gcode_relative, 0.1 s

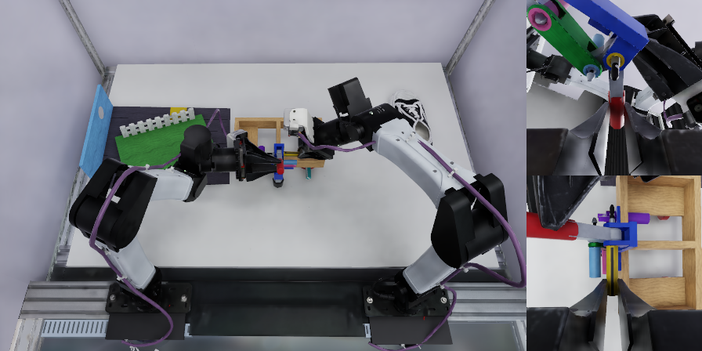R 312 -58 176, 12 75 -65, 99 -2 16, 11. L 268 6 194, 12 -99 -9, 55 -1 83, 16. Camera -181 12 955, 48 2 -88, 1 -100 -2

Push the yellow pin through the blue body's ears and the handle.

T1 G91 G1 X2.2 Y-0.1 Z-0.8 A0.2 B-0.5 C0.1 S0.0
T2 G91 G1 X-0.1 Y1.0 Z0.2 A0.0 B-0.2 C0.1 S34.4
